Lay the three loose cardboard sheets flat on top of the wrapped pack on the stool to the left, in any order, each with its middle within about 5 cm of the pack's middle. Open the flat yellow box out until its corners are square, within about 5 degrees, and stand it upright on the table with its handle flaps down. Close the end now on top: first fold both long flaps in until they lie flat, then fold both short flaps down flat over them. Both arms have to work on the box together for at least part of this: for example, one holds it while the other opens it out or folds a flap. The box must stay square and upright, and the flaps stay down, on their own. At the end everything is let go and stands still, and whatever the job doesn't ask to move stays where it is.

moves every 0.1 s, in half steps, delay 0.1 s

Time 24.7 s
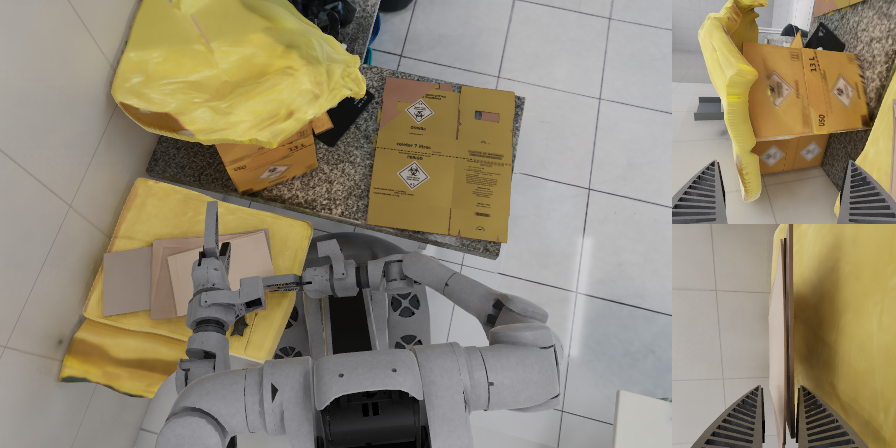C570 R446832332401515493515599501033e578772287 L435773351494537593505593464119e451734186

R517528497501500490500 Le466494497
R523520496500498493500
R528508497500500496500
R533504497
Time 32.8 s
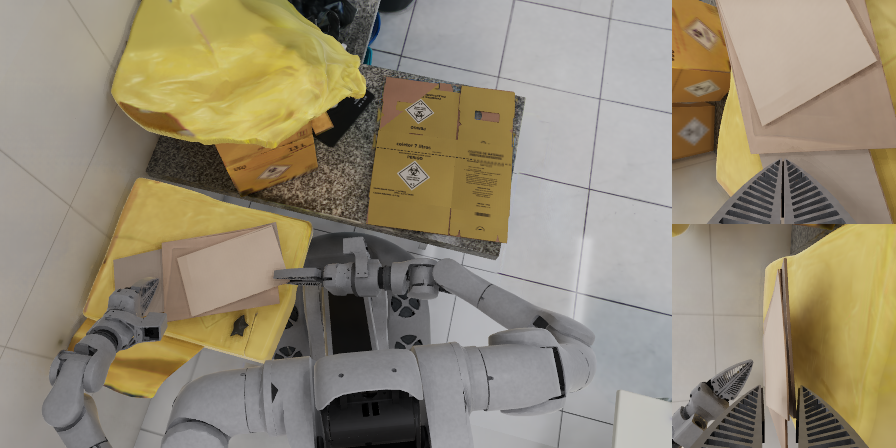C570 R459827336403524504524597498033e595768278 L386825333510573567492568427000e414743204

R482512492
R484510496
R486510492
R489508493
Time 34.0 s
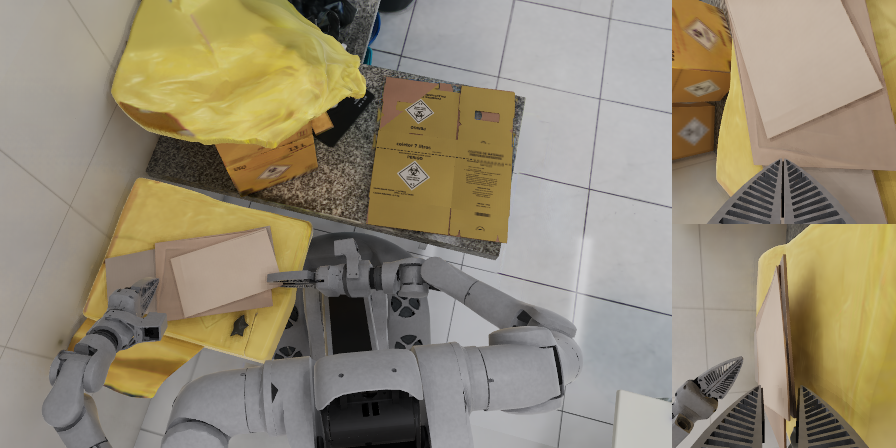C570 R455833335403524501524597499033e589771281 L386825333510573568492568427000e414743204

R491506493501496502500
R492506495
R494504497
R493504492
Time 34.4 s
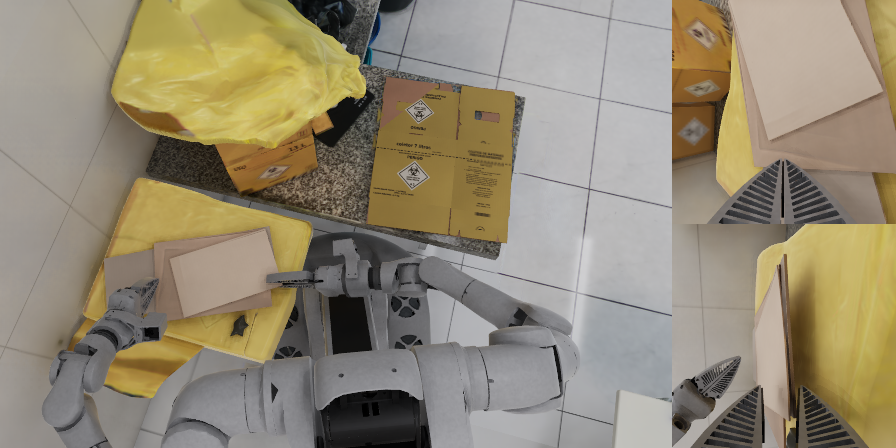C570 R454835336403524501524597500033e587771282 L386825333510573568492568427000e414743204

R493504492
R493504492
R493504492
R493504492
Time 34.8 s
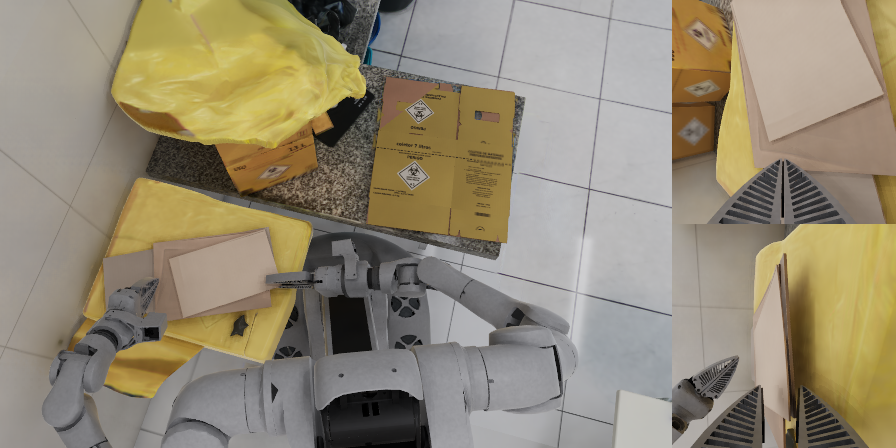C570 R454836335403524500524597500033e586771282 L386825333510573568492568427000e414743204

R494500494
R497498495
R497498495
R497498495
R497498495
R498498497
R498498497
hold
L500504500
L498508501
L499512503
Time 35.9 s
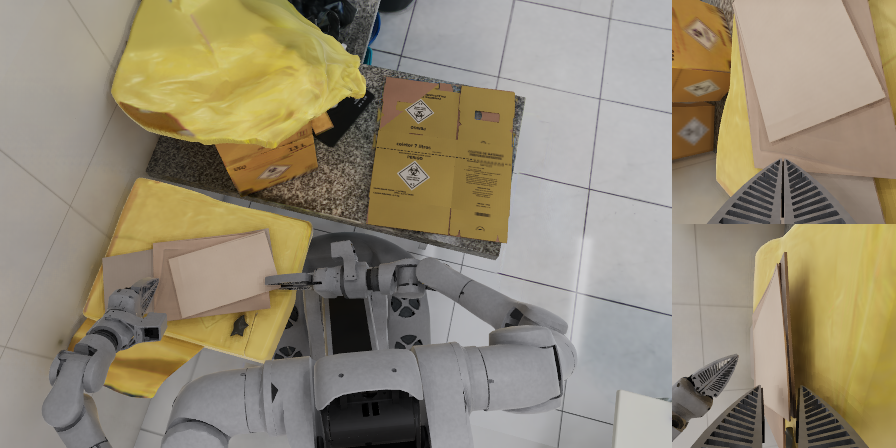C570 R453836335403523500523597500033e586771282 L385826333510573568492568427000e414744204

L501512502
L501512502
L501512502
L501512502
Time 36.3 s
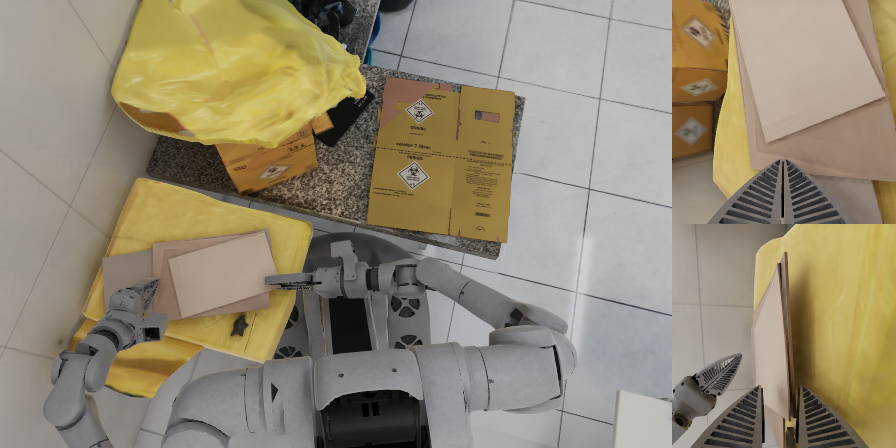C570 R453836335403523500523597500033e586771282 L385828334510573568492568427000e414744205

L501512502
L501510502
L501510502
L501512502
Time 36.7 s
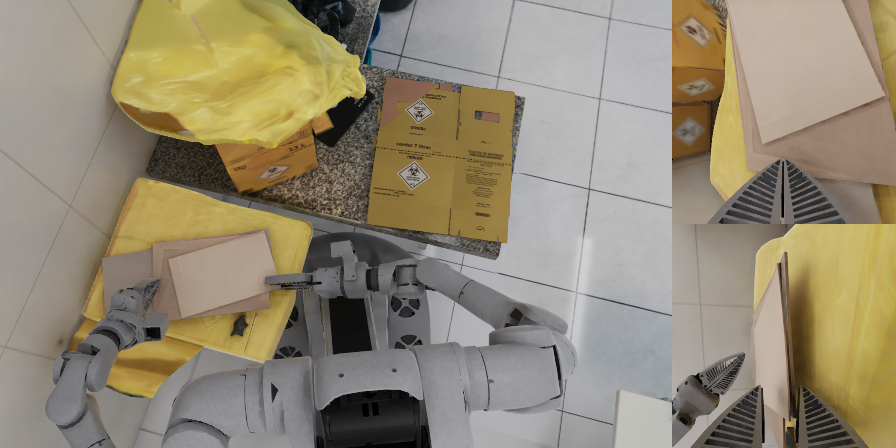C570 R453836335403523500523597500033e586771282 L385829334510573568492568427000e414745206

L501512502
L500512504
L500512504
L501512502
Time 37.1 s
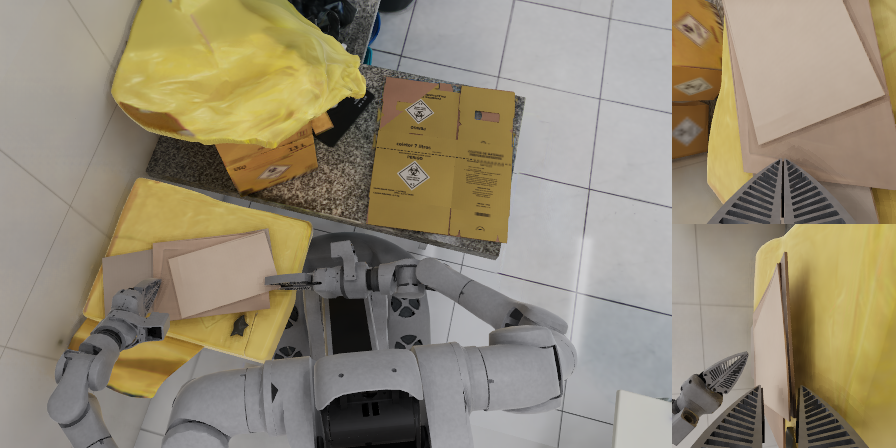C570 R453836335403523500523597500033e586771282 L385831335510573568492568427000e414746206

L501512502
L501512502
L501510502
L501508502
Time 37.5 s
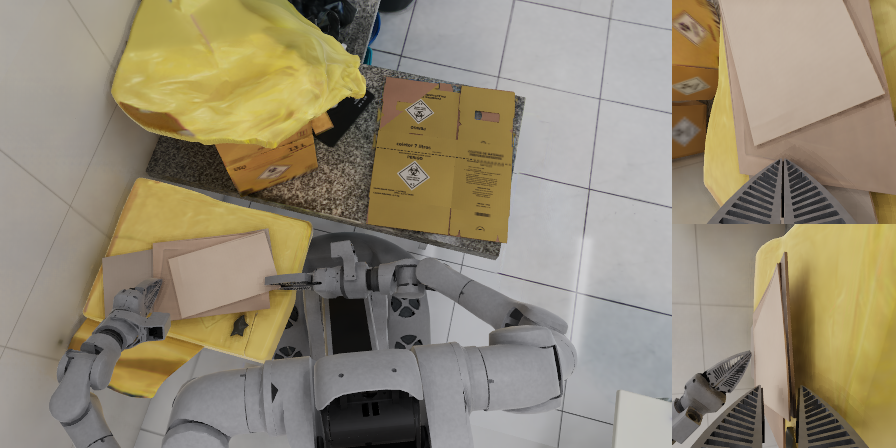C570 R453836335403523500523597500033e586771282 L385833335510573568492568427000e414746207

L503508501
L502510499
L502510499
L502510499
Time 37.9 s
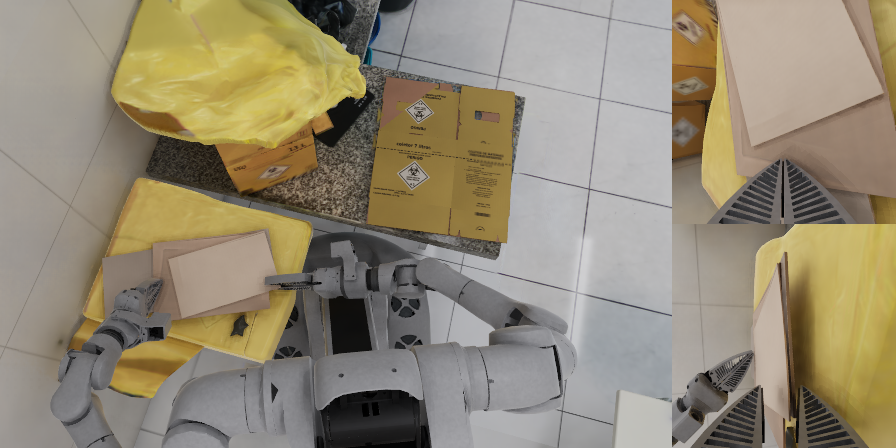C570 R453836335403523500523597500033e586771282 L385835335510573568492568427000e414747208

L503510501
L502512499
L500500500
L500500500
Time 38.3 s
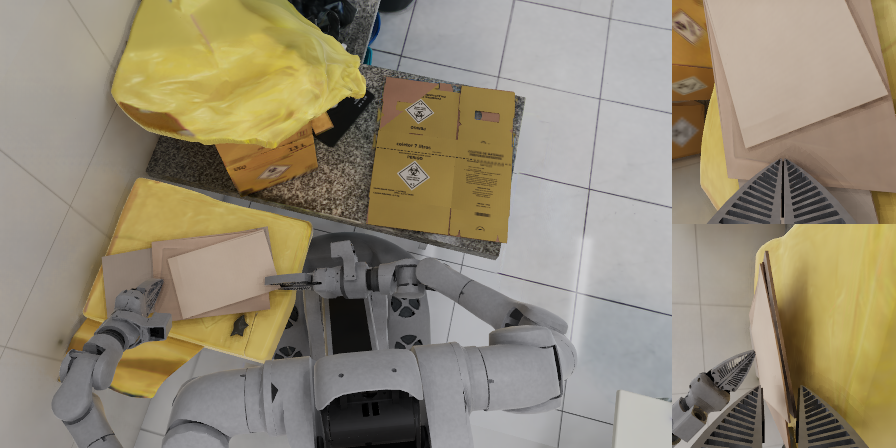C570 R453836335403523500523597500033e586771282 L385835335510573568492568428000e414747208

L500500500
hold
hold
R513500502
R524500502
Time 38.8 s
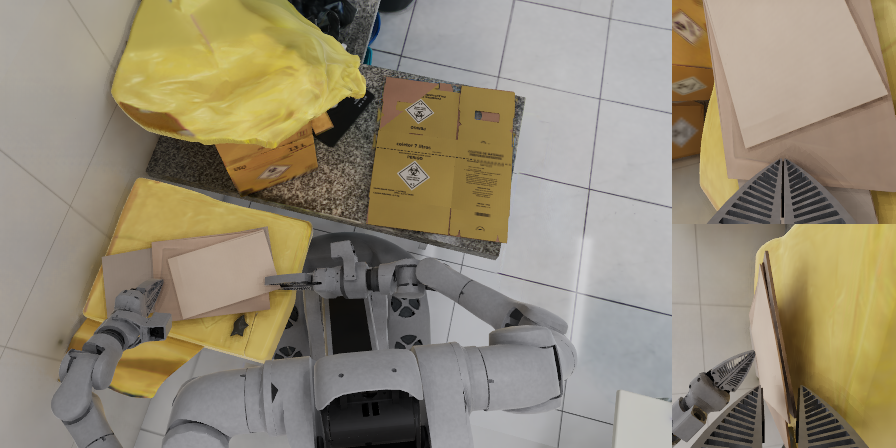C570 R454836334403523500523597500033e586771282 L385835335510573568492568427000e414747208

R532502502 L500502500
R525502504
R526502505
R529500506
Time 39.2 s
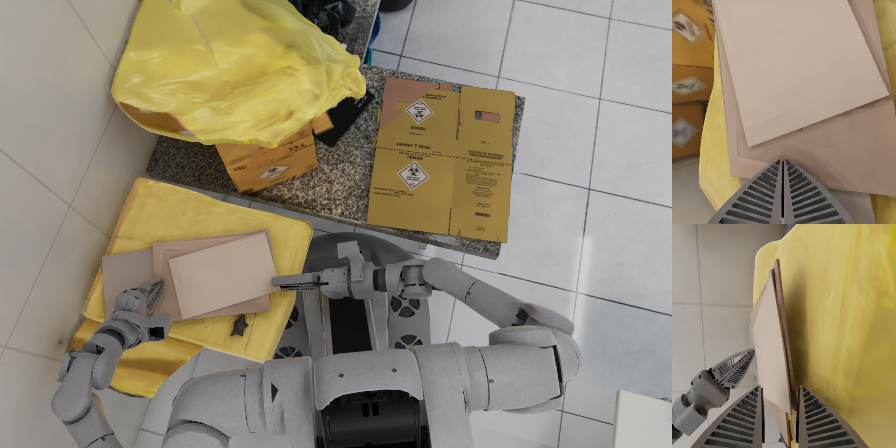C570 R458836334403523500523597500033e589770281 L385835335510573567492568427000e414747208

R534502506
R526502505
R526498505
R528492509
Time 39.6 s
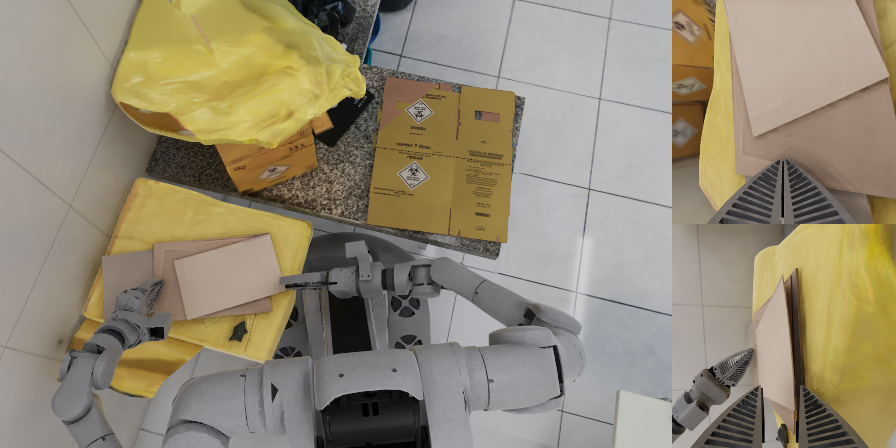C570 R463836335403523500523597500033e592769281 L385835335510573567492568427000e414747208

R533490508
R527492507
R521486508497504499500
R519476512
